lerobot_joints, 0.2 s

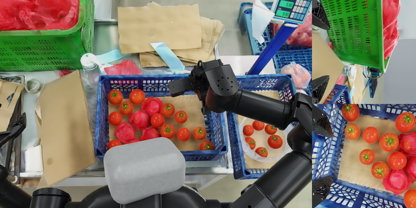R joints -90 -53 91 -122 4 54 88, 429 -211 404, 2 -3 -100, 97 25 1, 80. L joints 0 10 60 -137 -10 57 -88, 377 455 509, 90 -34 -26, -35 -94 1, 92. Camera 12 -26 1397, 38 -1 -92, -2 -100 1
{"right_j1.pos": -90.2, "right_j2.pos": -53.5, "right_j3.pos": 90.6, "right_j4.pos": -121.9, "right_j5.pos": 3.8, "right_j6.pos": 53.8, "right_j7.pos": 88.1, "right_grip.pos": 86, "left_j1.pos": 0.4, "left_j2.pos": 10.5, "left_j3.pos": 59.8, "left_j4.pos": -137.2, "left_j5.pos": -9.8, "left_j6.pos": 57.3, "left_j7.pos": -88.2, "left_grip.pos": 100}

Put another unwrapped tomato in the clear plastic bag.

{"right_j1.pos": -88.6, "right_j2.pos": -47.7, "right_j3.pos": 91.0, "right_j4.pos": -118.6, "right_j5.pos": 3.5, "right_j6.pos": 54.1, "right_j7.pos": 86.9, "right_grip.pos": 86, "left_j1.pos": 0.4, "left_j2.pos": 10.5, "left_j3.pos": 59.8, "left_j4.pos": -137.2, "left_j5.pos": -9.8, "left_j6.pos": 57.3, "left_j7.pos": -88.2, "left_grip.pos": 100}
